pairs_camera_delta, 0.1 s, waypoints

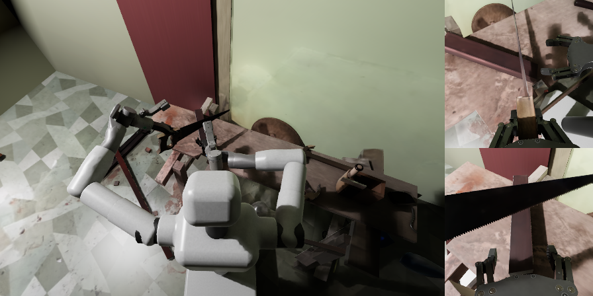R -88 -54 1224, -24 -43 87, 96 -22 15, 72. L -241 -85 1169, 66 17 74, 54 58 -61, 24. Camera 1145, -1 -52 -85

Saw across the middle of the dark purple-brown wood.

R: position x=-2 y=+10 z=+36 rotation rx=-4.9 ry=+3.6 rz=+1.1 grip=+1 | L: position x=-52 y=+39 z=-5 rotation rx=+7.0 ry=-7.3 rz=+8.8 grip=-24
